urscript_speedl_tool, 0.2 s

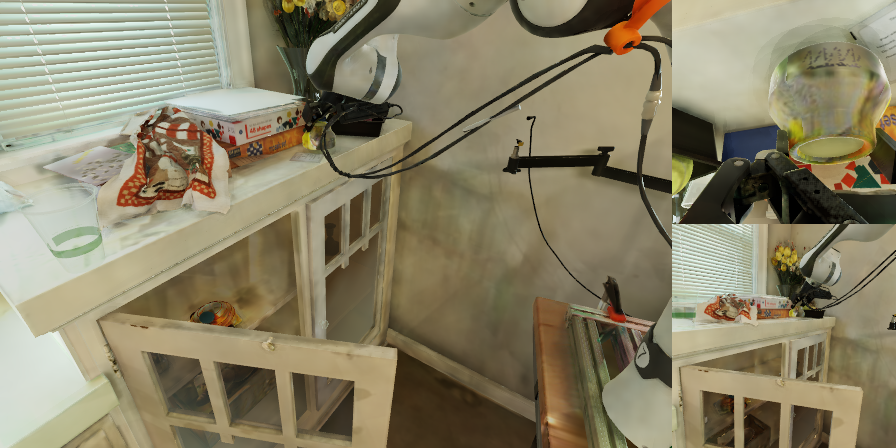R -47 267 964, -41 76 50, -78 -1 -62, 62. Camera 720, 0 51 86, 100 0 0

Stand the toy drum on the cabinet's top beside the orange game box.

speedl(in_tool([0.023, 0.000, 0.028, -0.01, 0.00, -0.01]), a=5)
rq_move(189)
